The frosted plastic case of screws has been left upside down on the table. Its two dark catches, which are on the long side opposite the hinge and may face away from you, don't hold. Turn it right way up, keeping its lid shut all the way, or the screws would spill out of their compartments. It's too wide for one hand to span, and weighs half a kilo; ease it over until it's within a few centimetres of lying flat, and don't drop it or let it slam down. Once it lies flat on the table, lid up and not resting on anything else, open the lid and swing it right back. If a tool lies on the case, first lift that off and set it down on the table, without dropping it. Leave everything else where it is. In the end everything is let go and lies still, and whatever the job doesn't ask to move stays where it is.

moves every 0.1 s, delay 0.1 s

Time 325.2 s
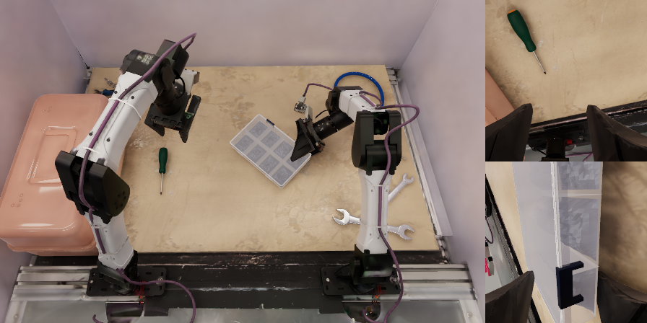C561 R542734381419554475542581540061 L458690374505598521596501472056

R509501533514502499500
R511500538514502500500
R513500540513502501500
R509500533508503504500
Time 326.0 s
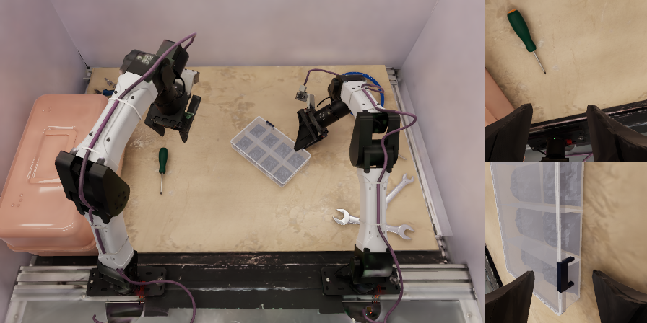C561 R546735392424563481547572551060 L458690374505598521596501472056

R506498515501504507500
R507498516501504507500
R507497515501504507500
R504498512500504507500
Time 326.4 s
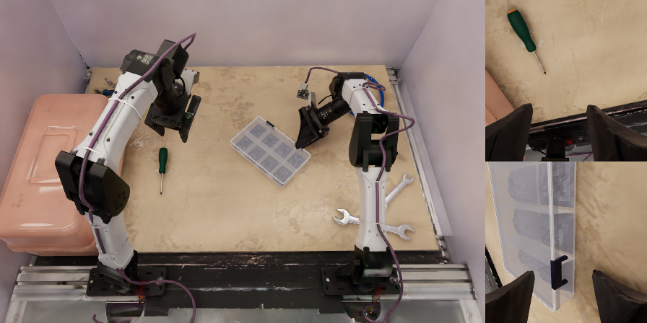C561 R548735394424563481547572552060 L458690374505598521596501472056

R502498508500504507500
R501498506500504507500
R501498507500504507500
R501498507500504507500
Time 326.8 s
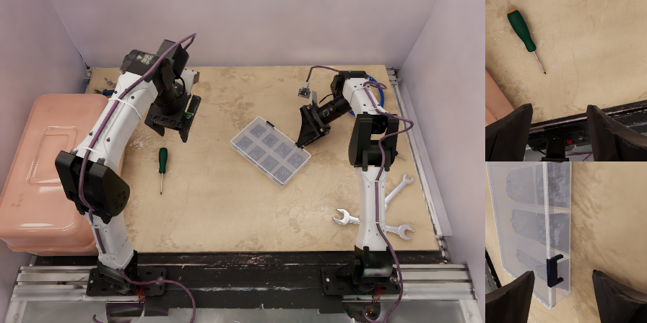C561 R548735395424563481546572552060 L458690374505598521596501472056

R501498507500504507500
R500498506500504506500
R498498506500503506500
R497498505501502504500
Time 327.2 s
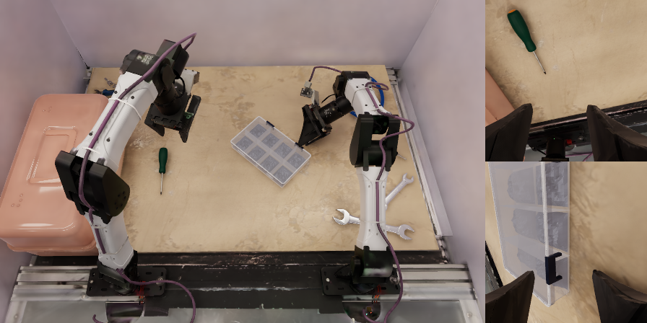C561 R549735396422560482546574550060 L458690374505598521596501472056

R496498504501501503500
R496499502
R496499502
R497499501
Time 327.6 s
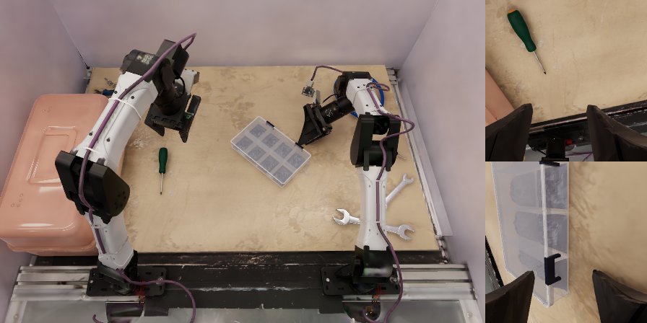C561 R549735397421559483545575549060 L458690374505598521596501472056

R497499500
hold
hold
hold
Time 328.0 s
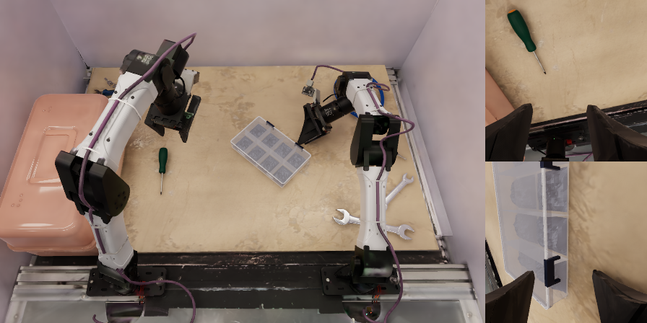C561 R549735397420558484544575550060 L458690374505598521596501472056

hold
R497500493500502500488
R493500488500503500488
R490500483500504499491
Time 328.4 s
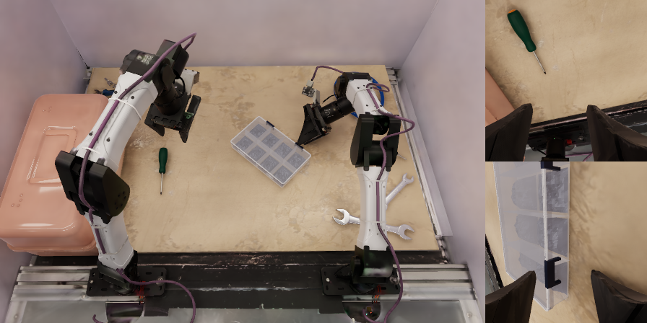C561 R548735396419556484543576548053 L458690374505598521596501472056

R490497487504504497500
R489496492506502496500
R489495496506500496500
R491492501506499496500
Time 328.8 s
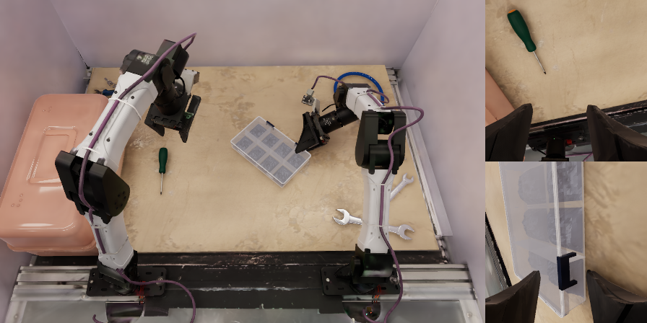C561 R546736390418555486545578543048 L458690374505598521596501472056

R493490500505499497500
R495485499504499497500
R495480498503499497500
R495474498503498497500
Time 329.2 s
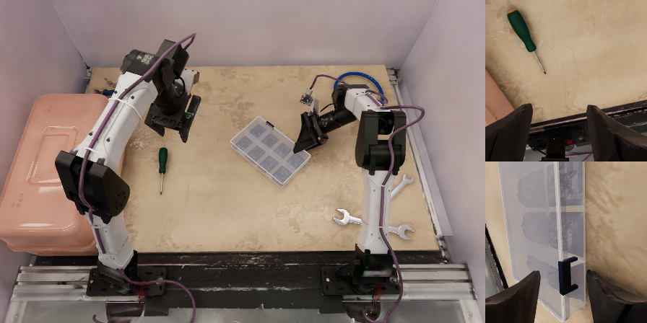C561 R545736390418556488546577545048 L458690374505598521596501472056

R496469498503498497500
R495462497503499498500
R495457497502499498500
R493450494502499498500
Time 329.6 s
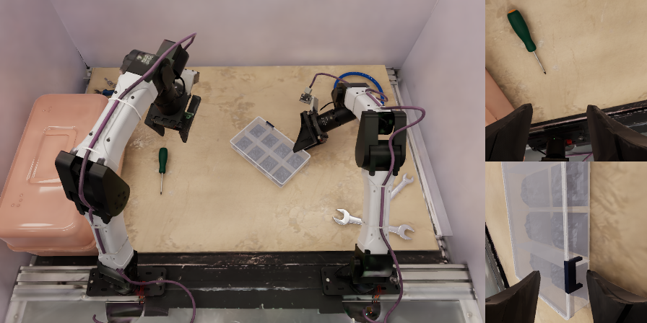C561 R544733390419557488546576546048 L458690374505598521596501472056

R491447492502499498500
R487445488
R484444485
R480447479503498496500
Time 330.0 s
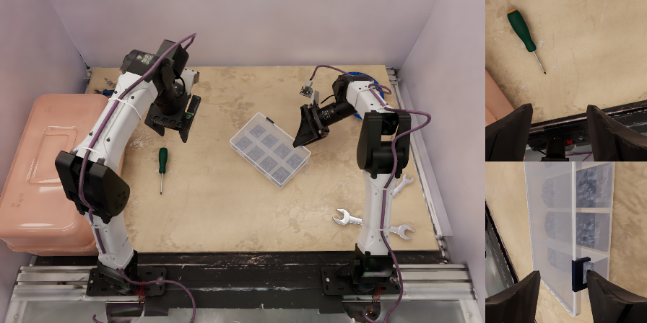C561 R543724389419557488546575547048 L458690374505598521596501472056

R477450474505498493500
R473456468508498489500
R472464466510498484500
R481477477510499486500
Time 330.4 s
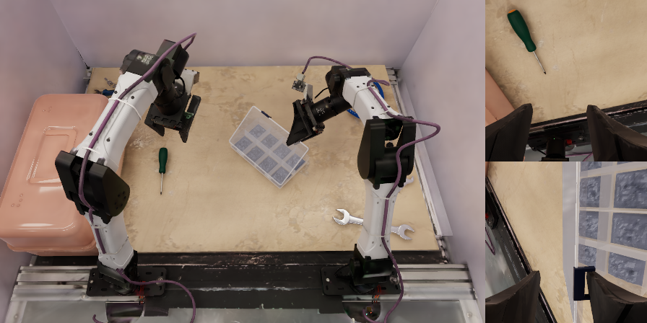C561 R535711381422561488548571551048 L458690374505598521596501472056

R483484482512500483500
R486490484514501481500
R484493480516501477500
R479488478520500475500
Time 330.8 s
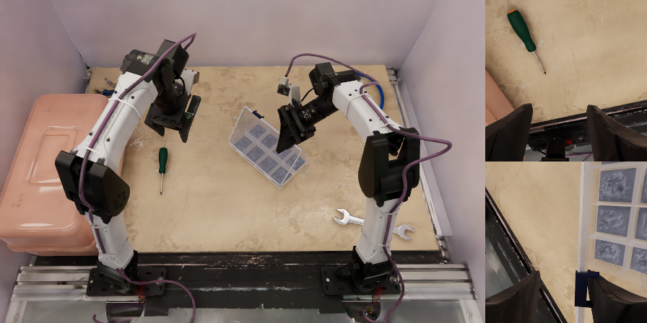C561 R528707373431572491555560559048 L458690374505598521596501472056

R478489479522501475500
R481493482522503475500
R484500484522505475500
R485504487523506475500
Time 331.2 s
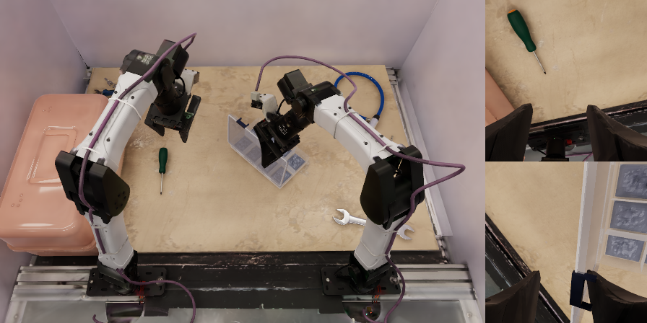C561 R518704362448585499560537571048 L458690374505598521596501472056

R486508488524507475500
R486509490525507476500
R487510493526508477500
R488511496527508478500
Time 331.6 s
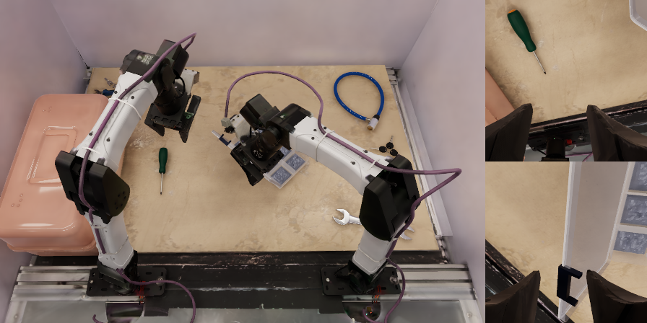C561 R510709352469594511563511577048 L458690374505598521596501472056

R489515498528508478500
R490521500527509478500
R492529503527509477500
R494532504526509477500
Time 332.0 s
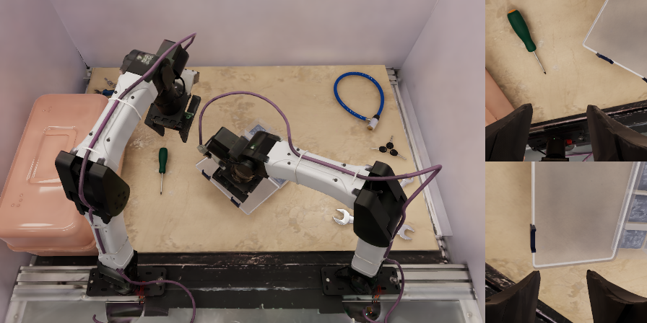C561 R504714345487595529561485578048 L458690374505598521596501472056

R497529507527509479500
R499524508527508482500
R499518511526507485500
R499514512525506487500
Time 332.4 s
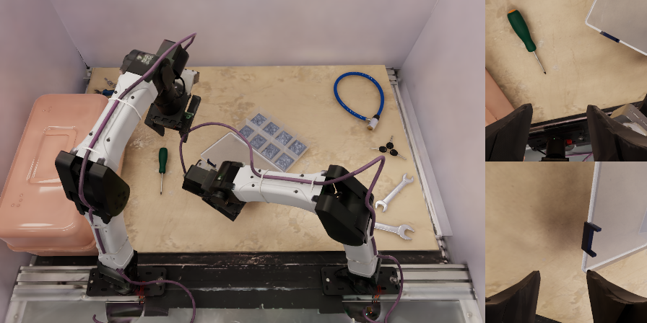C561 R502727341508590543556460573048 L458690374505598521596501472056

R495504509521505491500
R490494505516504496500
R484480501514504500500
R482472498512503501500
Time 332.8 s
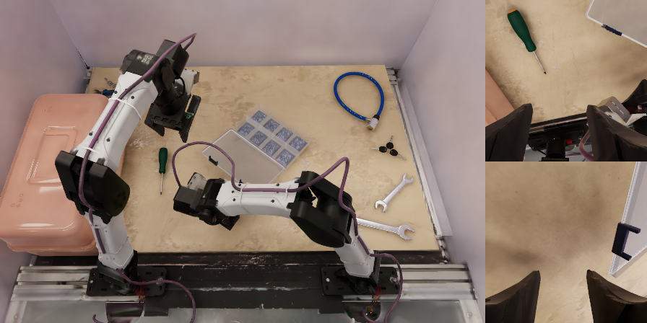C561 R500733340517584551553448567048 L458690374505598521596501472056

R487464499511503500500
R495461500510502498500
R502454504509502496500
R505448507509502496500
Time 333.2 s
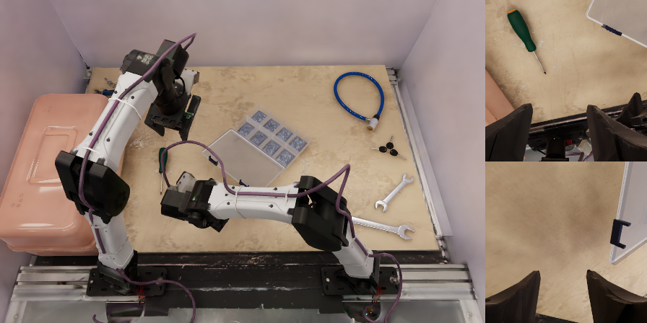C561 R494726337514584553556449566048 L458690374505598521596501472056

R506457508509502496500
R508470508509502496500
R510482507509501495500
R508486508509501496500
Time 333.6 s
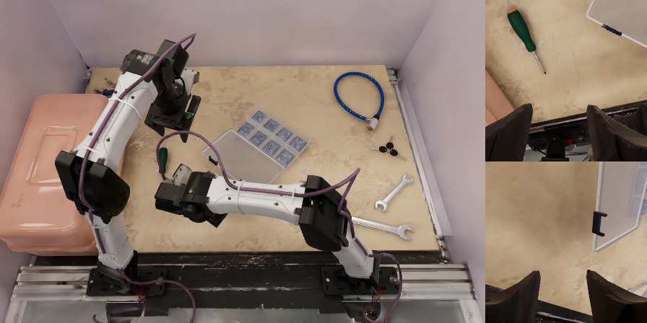C561 R494717337515584553556449565048 L458690374505598521596501472056

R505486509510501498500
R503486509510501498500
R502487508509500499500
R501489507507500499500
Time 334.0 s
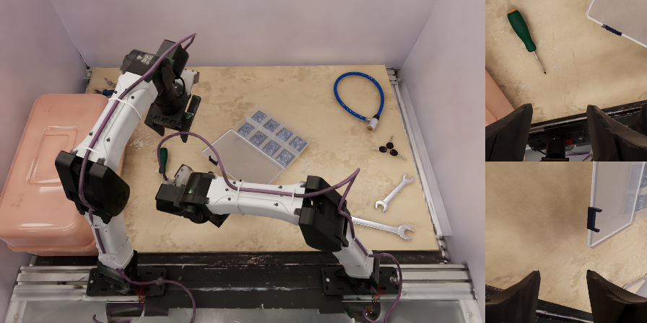C561 R495716337517582555555446563048 L458690374505598521596501472056

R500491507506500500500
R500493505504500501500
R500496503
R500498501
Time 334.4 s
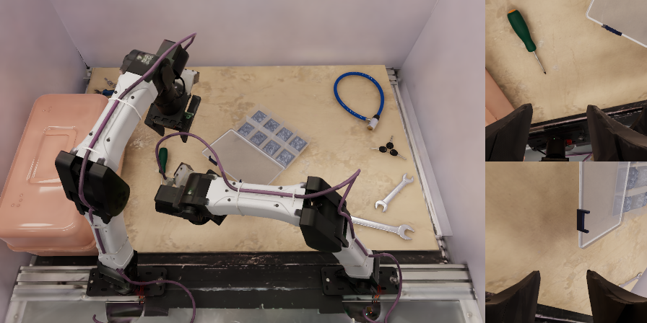C561 R496714338518578559554442560048 L458690374505598521596501472056

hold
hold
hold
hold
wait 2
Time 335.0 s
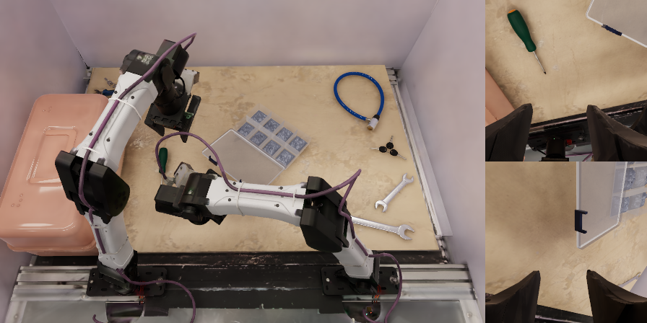C561 R496714339518578560555441560048 L458690374505598521596501472056

hold
R501503499
R501503499
R500503499
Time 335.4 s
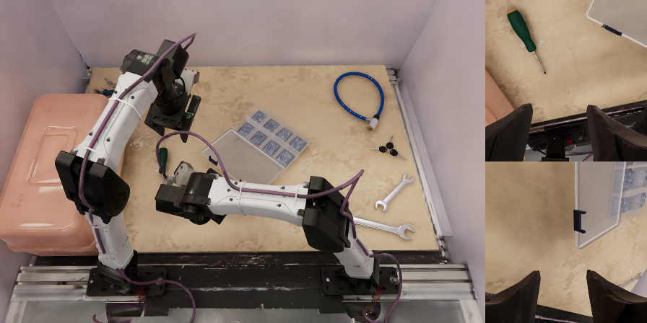C561 R496713339517578560555442560048 L458690374505598521596501472056

R500502499
R500502499
R500502500
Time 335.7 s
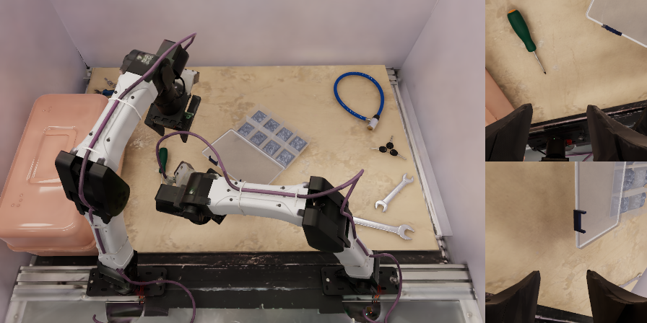C561 R496713339517578560555442560048 L458690374505598521596501472056

done
